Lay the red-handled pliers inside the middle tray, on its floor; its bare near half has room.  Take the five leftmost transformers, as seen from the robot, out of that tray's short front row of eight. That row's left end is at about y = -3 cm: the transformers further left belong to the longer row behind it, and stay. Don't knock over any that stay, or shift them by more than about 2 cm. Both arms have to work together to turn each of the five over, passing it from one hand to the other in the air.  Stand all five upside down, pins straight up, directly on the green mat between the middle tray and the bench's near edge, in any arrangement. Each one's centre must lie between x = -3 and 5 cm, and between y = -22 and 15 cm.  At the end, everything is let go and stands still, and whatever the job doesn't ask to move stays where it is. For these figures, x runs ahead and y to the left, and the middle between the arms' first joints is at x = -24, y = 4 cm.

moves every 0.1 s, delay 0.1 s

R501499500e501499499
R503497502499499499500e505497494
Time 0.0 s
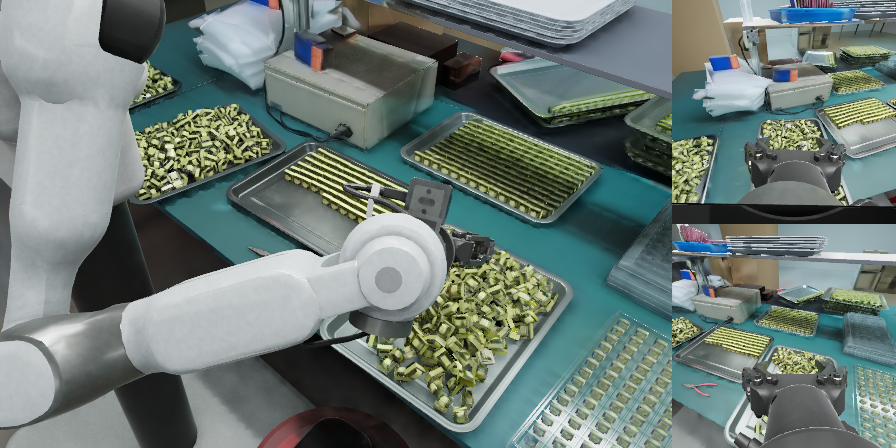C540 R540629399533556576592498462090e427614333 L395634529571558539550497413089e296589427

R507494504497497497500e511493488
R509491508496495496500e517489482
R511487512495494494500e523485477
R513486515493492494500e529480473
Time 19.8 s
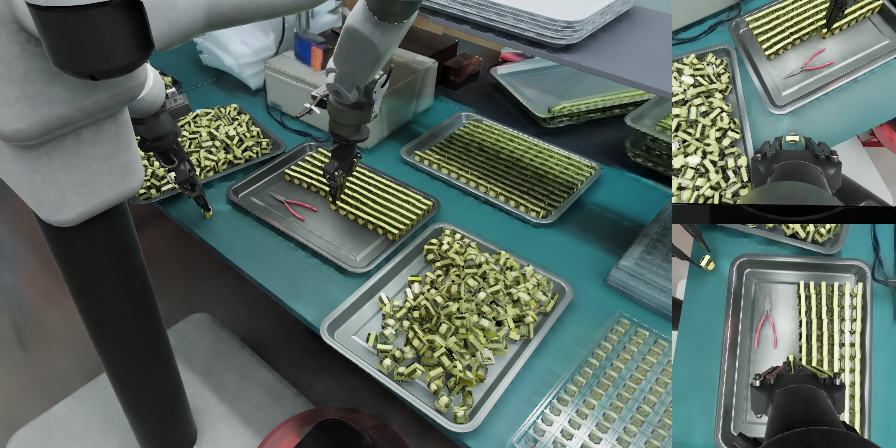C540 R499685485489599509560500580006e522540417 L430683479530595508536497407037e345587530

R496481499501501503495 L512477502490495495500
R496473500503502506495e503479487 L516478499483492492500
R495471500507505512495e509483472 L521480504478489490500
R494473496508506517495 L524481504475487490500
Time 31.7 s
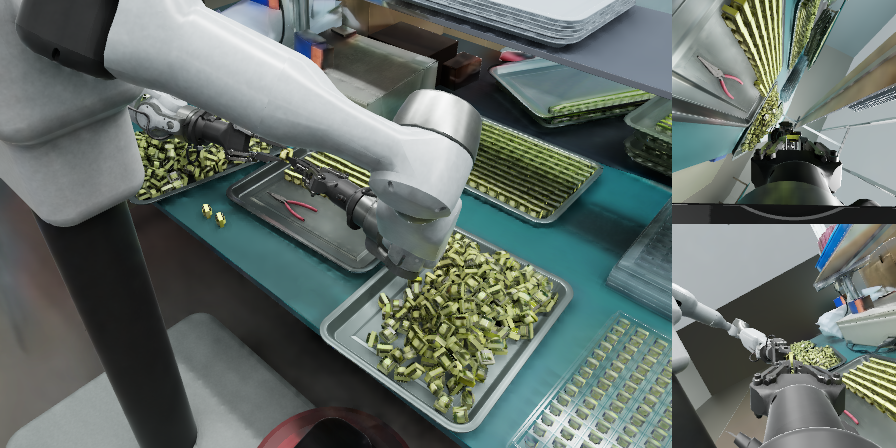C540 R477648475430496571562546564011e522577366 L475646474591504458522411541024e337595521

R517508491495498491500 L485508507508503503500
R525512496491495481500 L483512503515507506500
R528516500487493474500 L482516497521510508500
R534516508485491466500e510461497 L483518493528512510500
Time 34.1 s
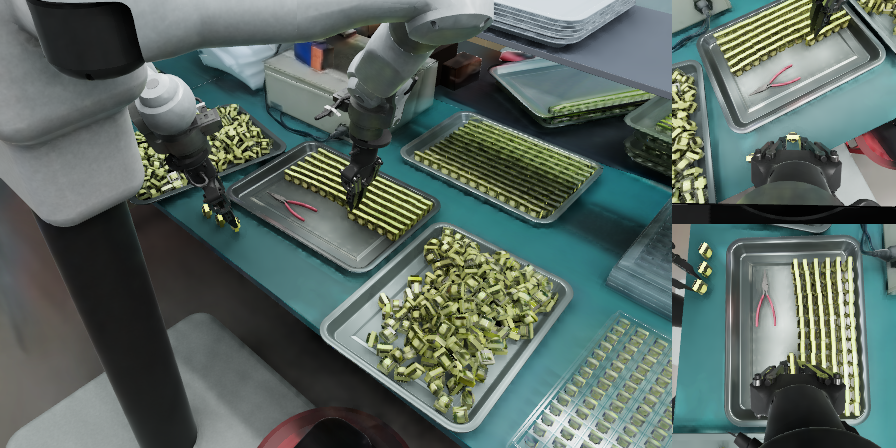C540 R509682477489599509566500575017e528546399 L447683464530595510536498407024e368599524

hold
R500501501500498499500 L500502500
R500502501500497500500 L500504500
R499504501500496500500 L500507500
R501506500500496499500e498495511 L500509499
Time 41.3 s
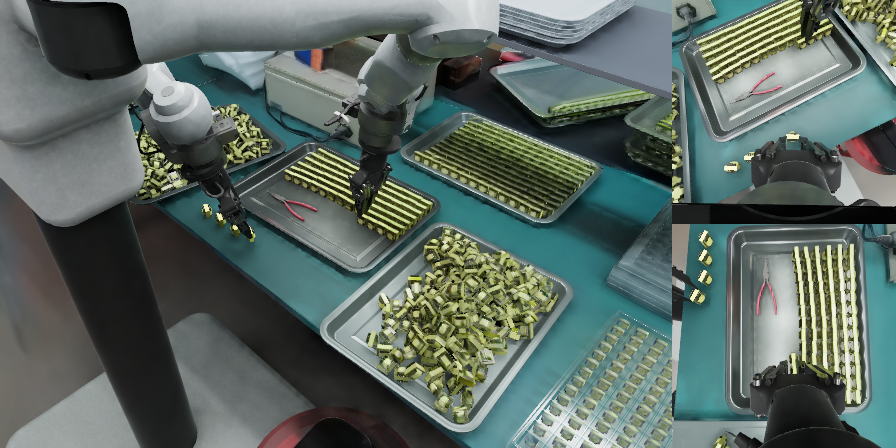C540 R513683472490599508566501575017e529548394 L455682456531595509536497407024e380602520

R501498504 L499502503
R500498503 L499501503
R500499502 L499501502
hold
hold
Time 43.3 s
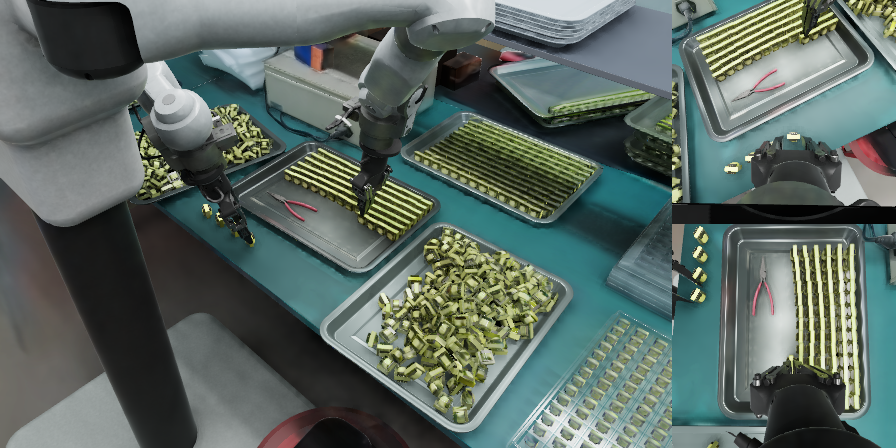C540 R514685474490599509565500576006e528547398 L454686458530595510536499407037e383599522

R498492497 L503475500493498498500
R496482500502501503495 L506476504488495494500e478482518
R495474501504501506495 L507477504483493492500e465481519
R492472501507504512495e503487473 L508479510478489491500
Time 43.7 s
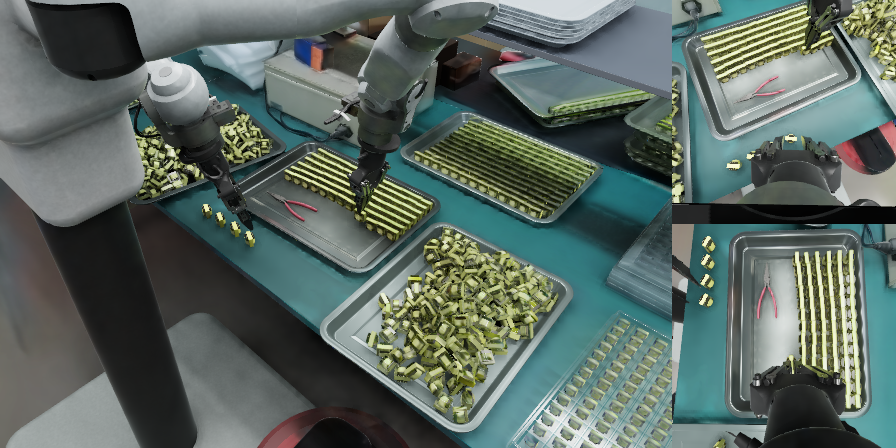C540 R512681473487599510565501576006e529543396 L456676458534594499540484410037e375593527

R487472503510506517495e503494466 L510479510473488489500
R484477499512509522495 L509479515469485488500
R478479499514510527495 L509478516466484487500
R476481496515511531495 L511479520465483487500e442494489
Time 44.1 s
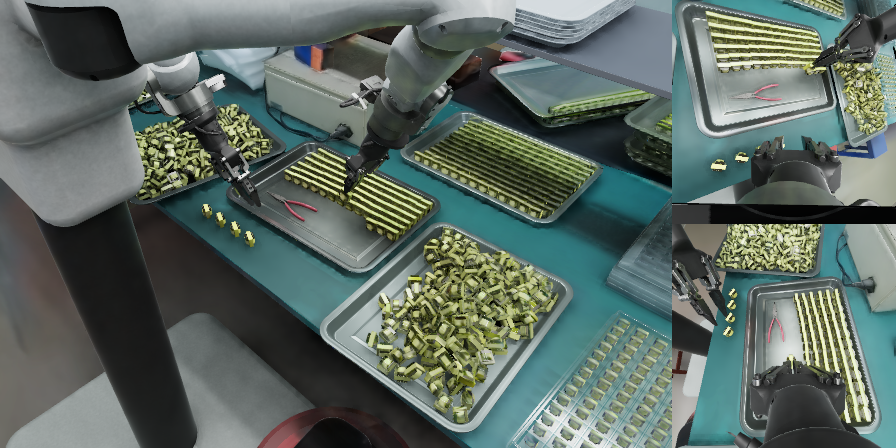C540 R504671476465591524569507572007e530542385 L459668461549583473548448429037e354586532

R474480496516512534495 L510481521464483487500e454501485
R473481495516513534495 L510482522465483487500
R472483494516512534495 L509484523466483488500
R472484494515510532495 L508485520468484489500
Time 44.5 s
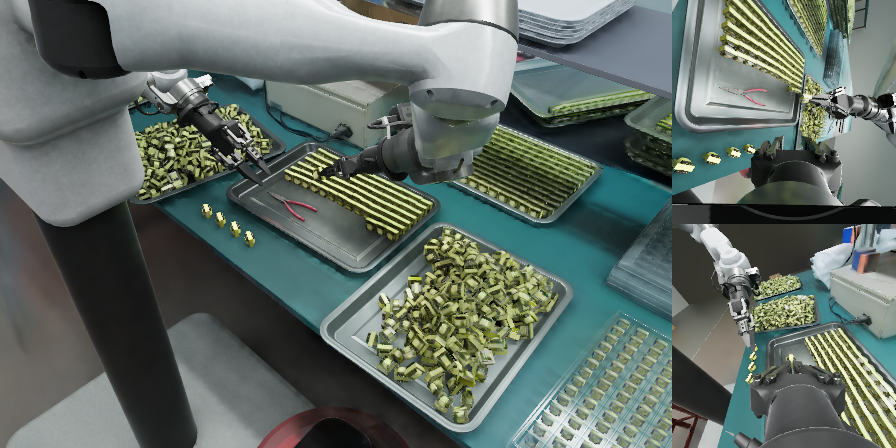C540 R490658477432550554571526565007e528554371 L465655468575543451542410486037e335585527

R473488494513510530495 L507488518471486490500
R475490496511508525495 L506490513477489492500
R476493496509506521495 L506492511481491494500
R484494499506504515495 L504494508486494495500
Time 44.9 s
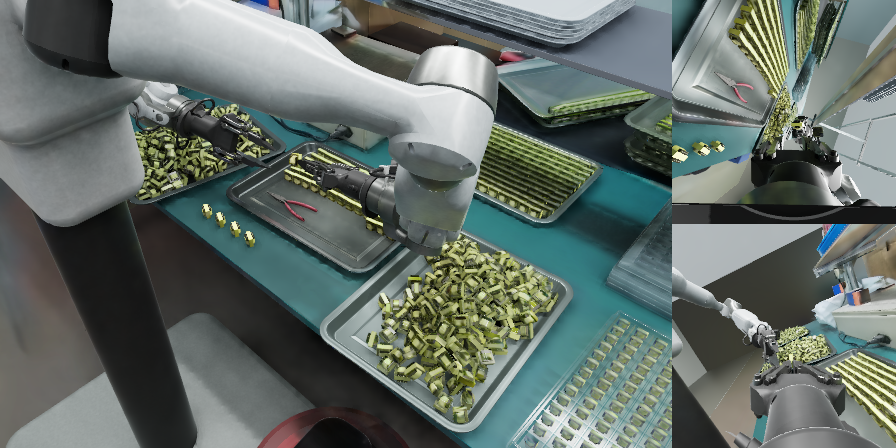C540 R481650476427512568566540563007e525568369 L468649474587515454529408525037e332589523

R489498499503502510495 L503497505491496497500
R496499500502501504495 L502499503496497499500
R498501500e497507495
Re497504495
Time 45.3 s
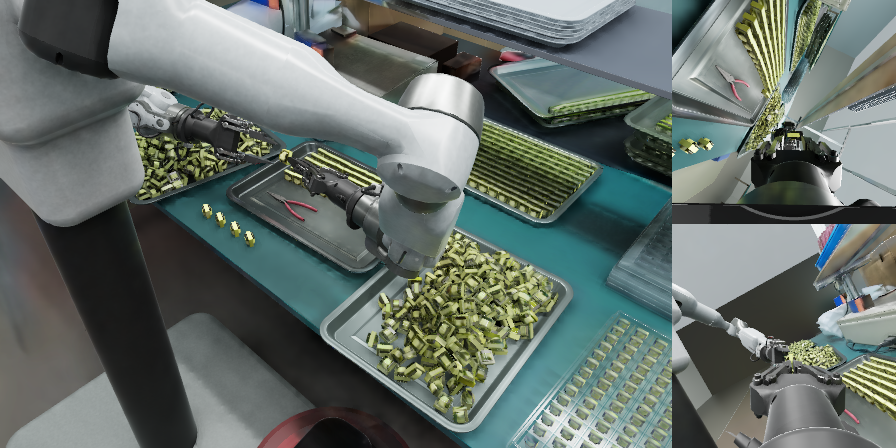C540 R477648475429497571562546564007e523575370 L469647477591505458523411540037e333593521

L501498499
L501498499
L501498499
hold
hold
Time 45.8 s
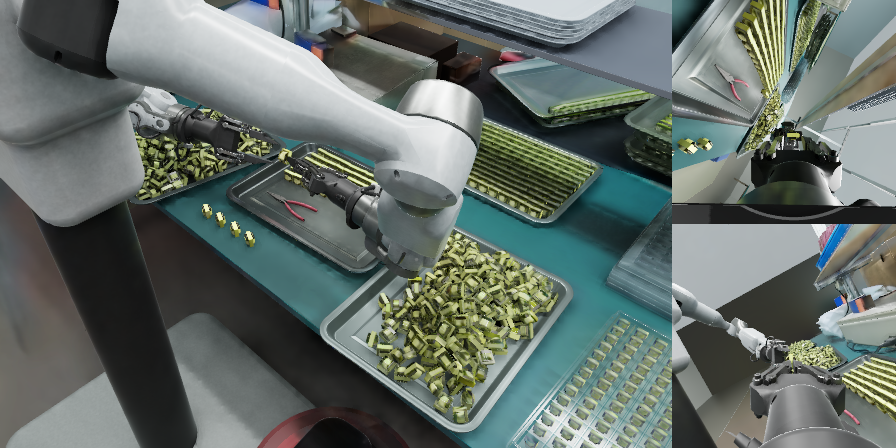C540 R477648476429497571562546564007e523576369 L469647476591505459523411540037e333593521

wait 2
L501500499
L503499498
L506499496
L508499495
Re496505492 L510500495
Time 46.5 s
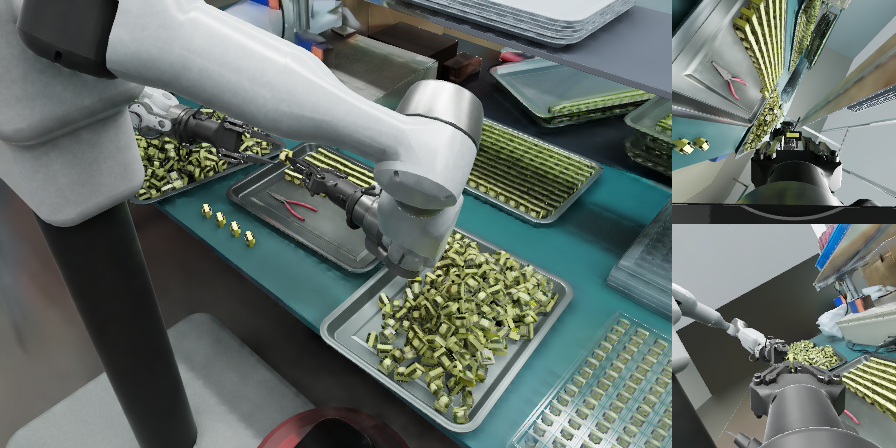C540 R477648476429497571562546564007e522576368 L471647475591504459523412541037e334594521

Re496506491 L510500496
L508501498
L505502500
L504502501501500500482
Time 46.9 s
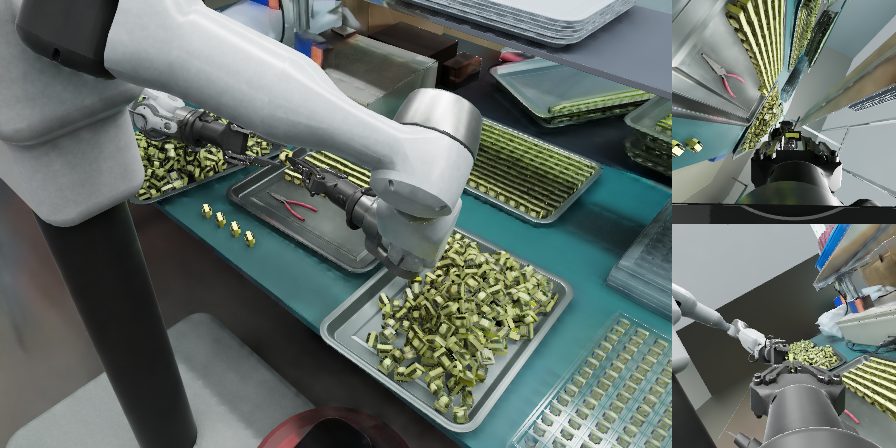C540 R477648475430497571562546564007e522577367 L474646473591504458522412541037e336595521

L503502501501500500482e506498504
L502501502501500500487e505497505
Re497504494 L500501501500500500495
R501501497500500500514e497504493 L498501503500500500495
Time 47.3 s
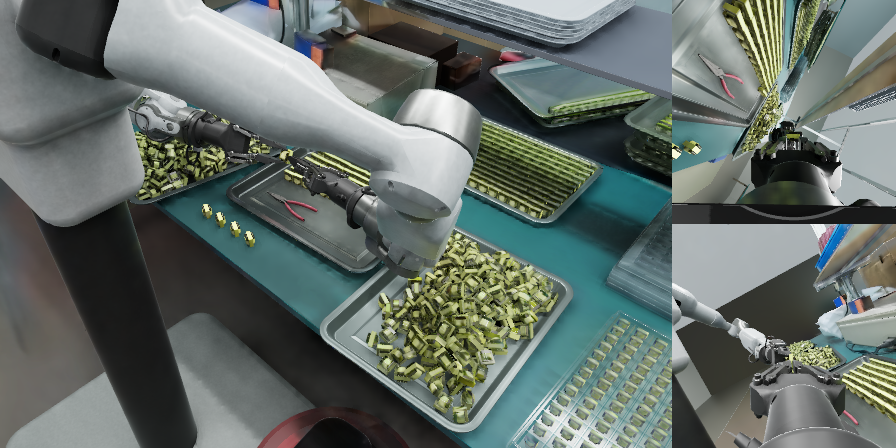C540 R477648476430497571562546564006e521577366 L475647473591504459522411541024e337595521

R504501494500500500512 L496501506500500500495
R509501490500500500510 L491505508504502502505
R514499489 L488509507508503503500
R517499489 L489513499515507506500
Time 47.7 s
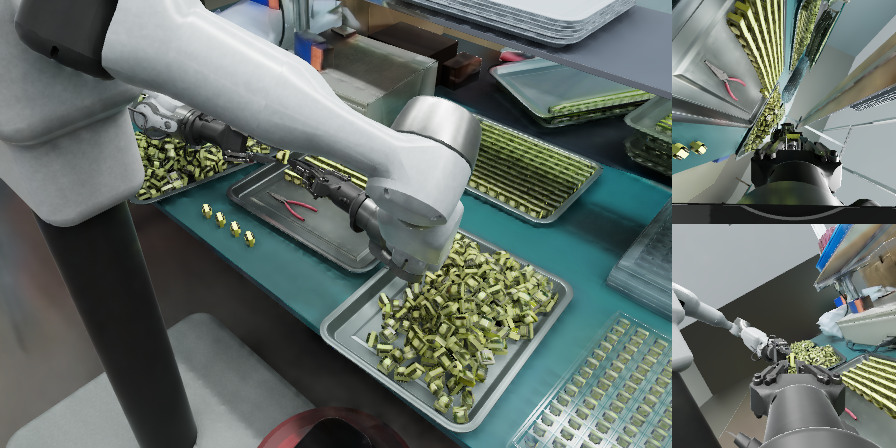C540 R479648473429496571562546564017e521578364 L473648475590506457524410537024e336593522

R518498489 L490517491521510509500
R516497491 L493518485528513510500
R515497493e497501490 L494521478533515512500
R513496495e497501491 L495522474537517513500
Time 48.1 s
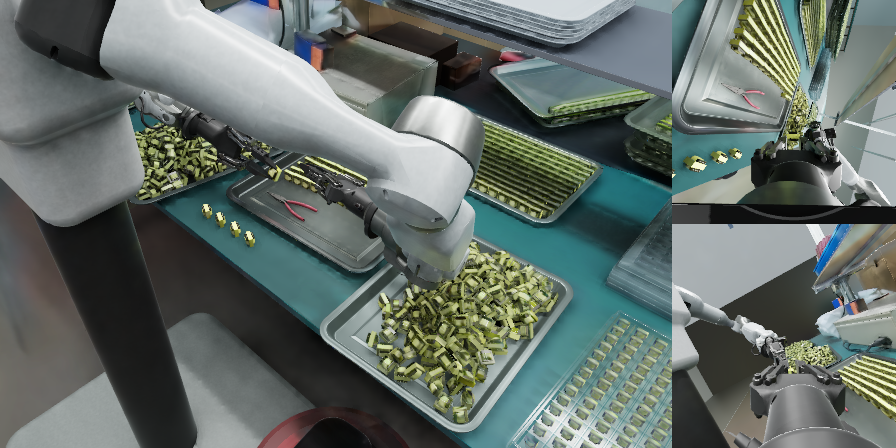C540 R485647469429496571562546564017e521577362 L468658471580536452541409500024e337588526

R512496495 L496522471539519514500
R508498496 L496522468539520514500e546517502
R507498498 L496522468539520514500e561526495
R504498499 L497521470536518513500
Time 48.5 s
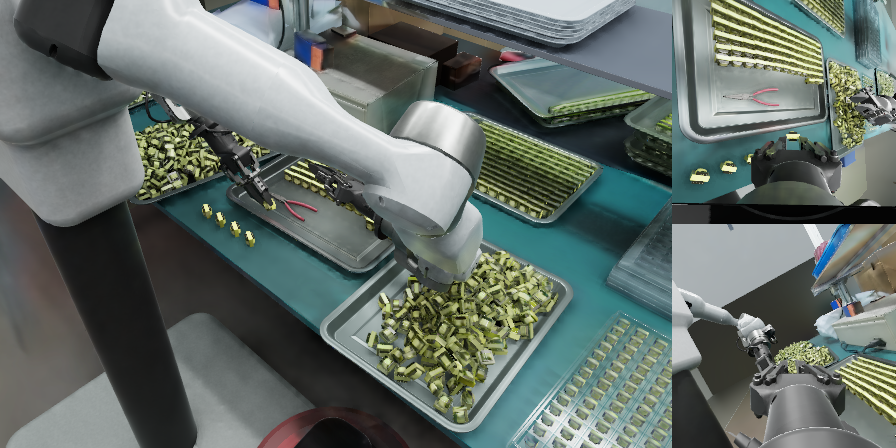C540 R488646467429497571562546564017e520577360 L466670462558573464551433446024e349589529

R502499500 L497521473534517513500
L496520479529514511500
L497519484525512509500e559519471
L498518493518508507500e540512477
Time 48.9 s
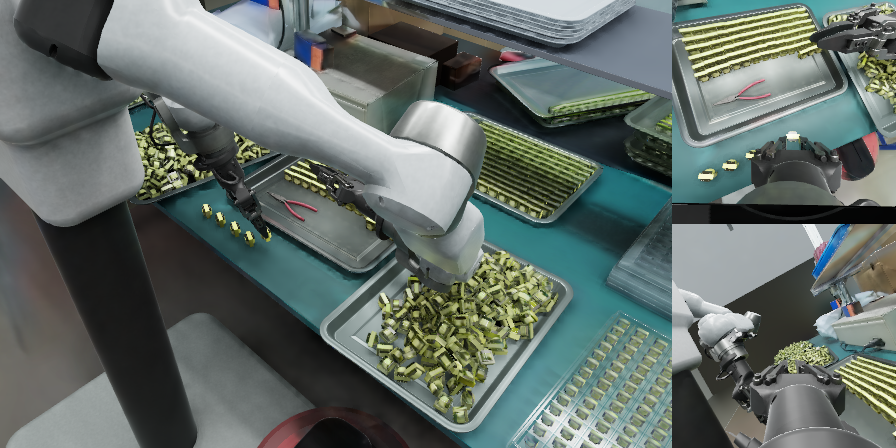C540 R489646467430497571562546564017e520577360 L464679451535594498541483410024e381600522

L498516494511505504500
Re497504495 L498513502506502502500
Re497504495 L499511501
L500508503e506495502
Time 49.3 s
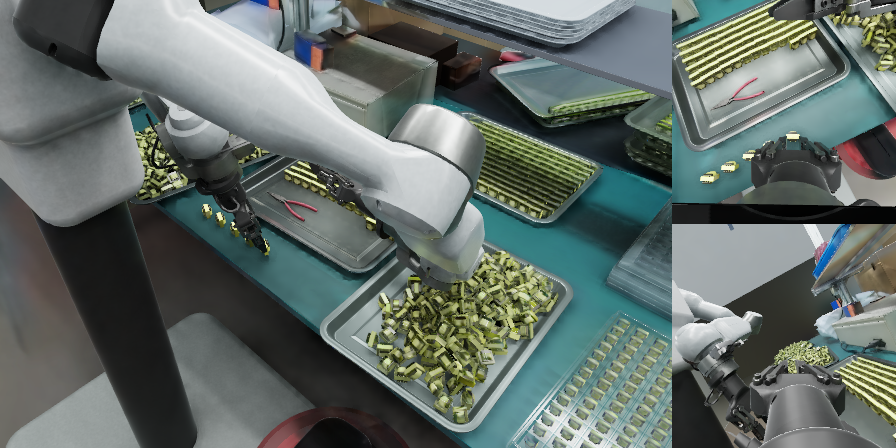C540 R489646467429497571562546564017e520577359 L463684448531595509536497407024e391603515

L499506502e508493503
L501502504501500500514
L501501503501500500514
L501501502501500500511
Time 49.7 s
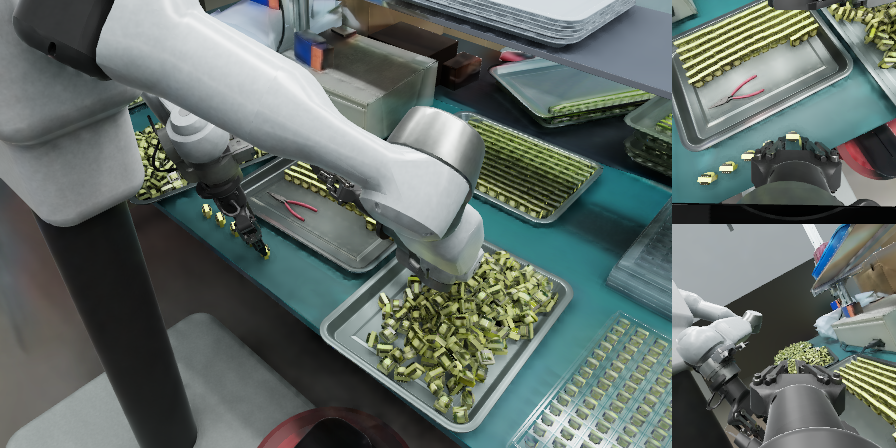C540 R489646467430496571562546564017e519578359 L463686448531595509536497407031e393602516

L500501503
L500501504
L500501503
L500501503
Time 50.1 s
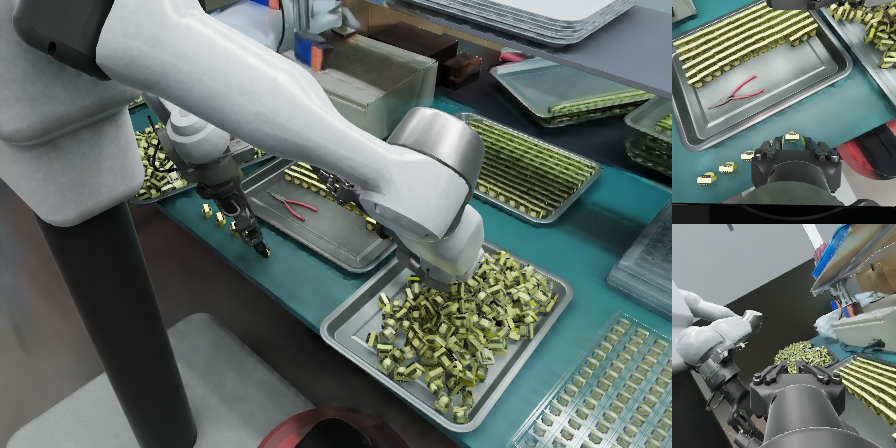C540 R489646467430496571562546564017e519578359 L463686448531595509535497407037e393602516

L500499502
L500497501
L500490500
L500484498
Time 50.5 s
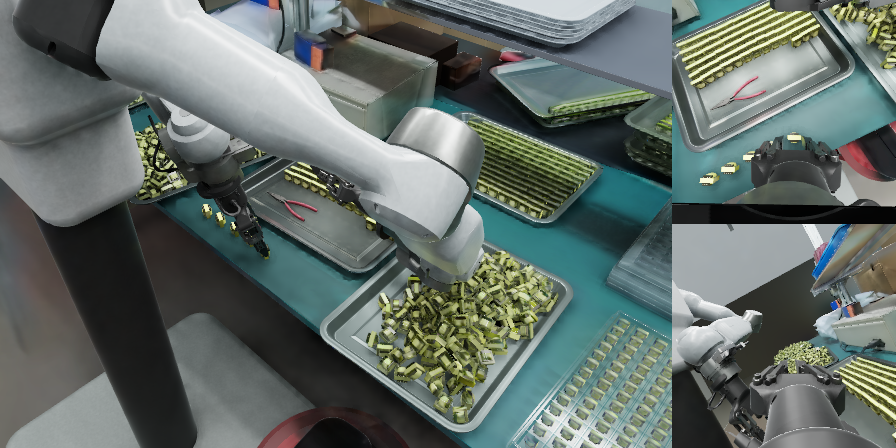C540 R489646467430496571562546564017e519578359 L463686449530595510536498407037e394601516

L500478499e507487509
L498475500e508483511
L497476503
L494480504
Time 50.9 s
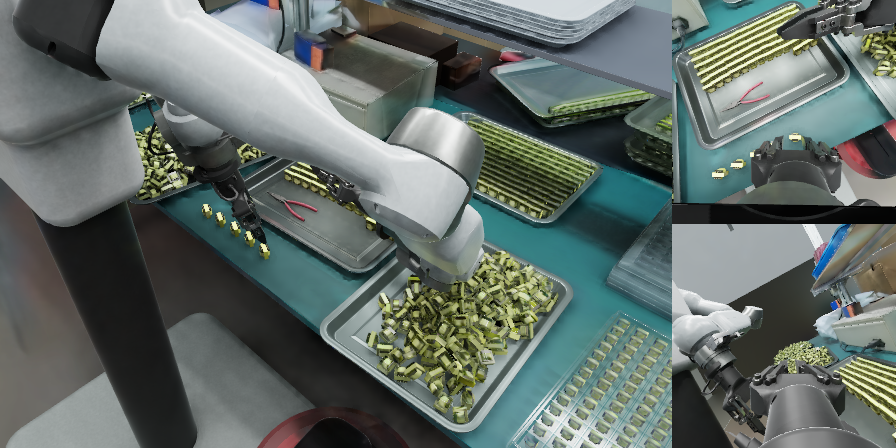C540 R489646467430496571562546564017e519578359 L462678450530595510536498407037e395597519

L495487504
L497491502e508482510
Re498503496 L498496500e509484507
Re498503496 L500497499
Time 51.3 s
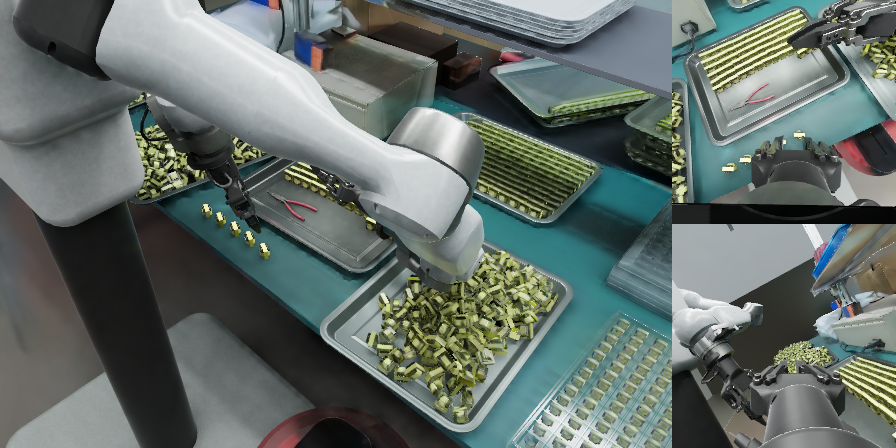C540 R489646467429497571562546564017e519578359 L460673452530595510537498407037e396592522

L499499496
L500499497
L500499497
L500499497
L500499498
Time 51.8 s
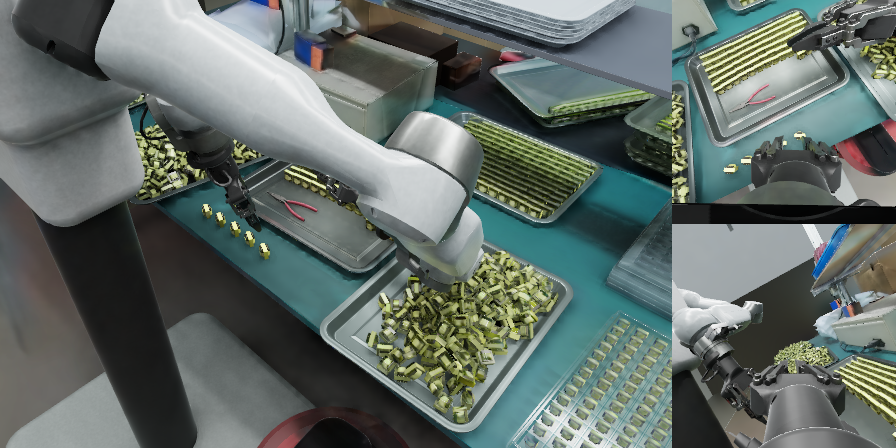C540 R489646467430496571562546564017e519579358 L460673452530595510536498407037e397591523

hold
hold
hold
hold
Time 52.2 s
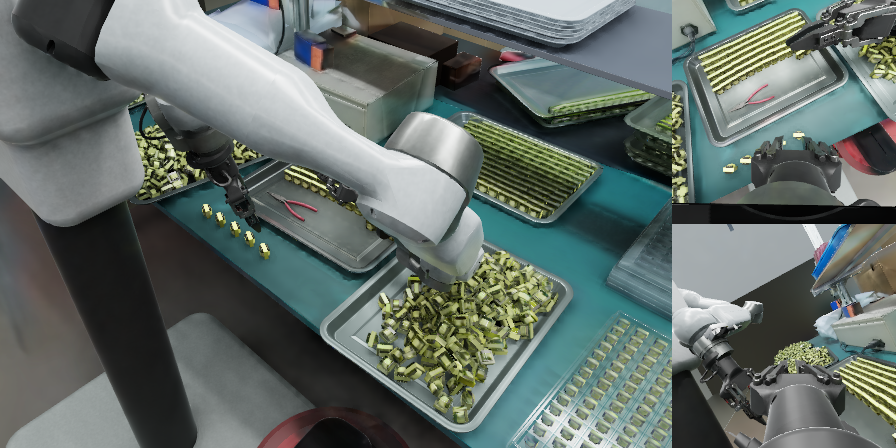C540 R489646467430496571562546564017e519579358 L460673452531595510536498407037e397591523

hold
hold
hold
hold
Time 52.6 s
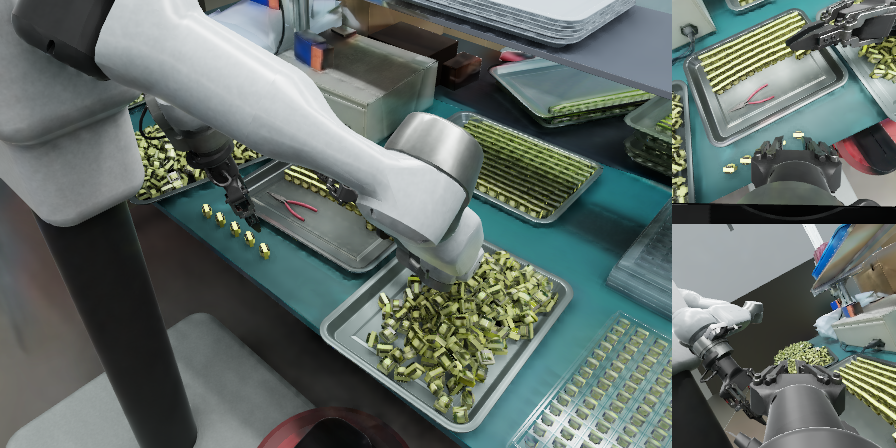C540 R489646467430496571562546564017e519579358 L460673452531595510536498407037e397591523

hold
hold
hold
hold
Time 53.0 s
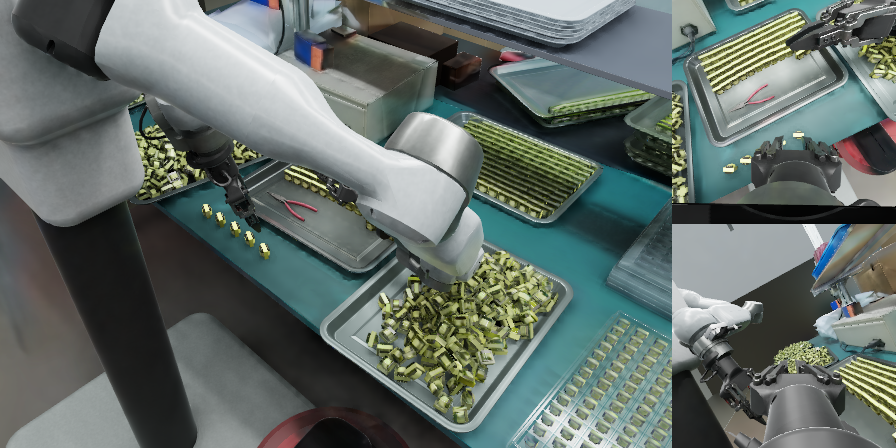C540 R489646467430497571562546564017e519579358 L460673452531595510536498407037e397591523

hold
hold
hold
hold
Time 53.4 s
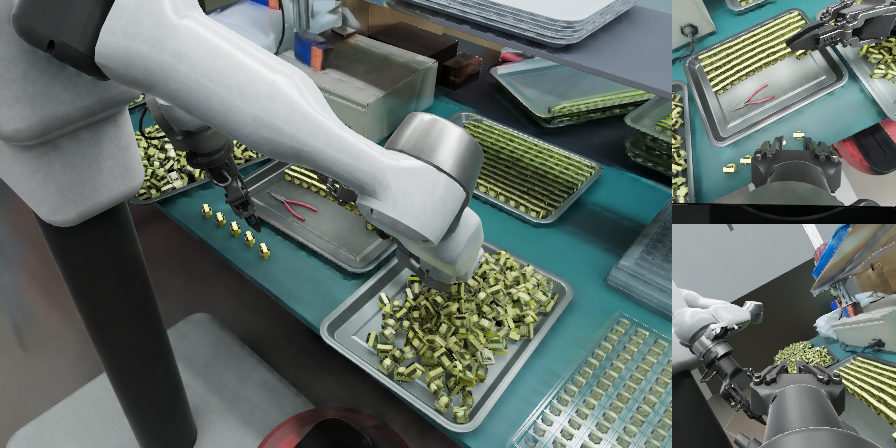C540 R489646467430497571562546564017e519579358 L460673452531595510536498407037e397591523

done
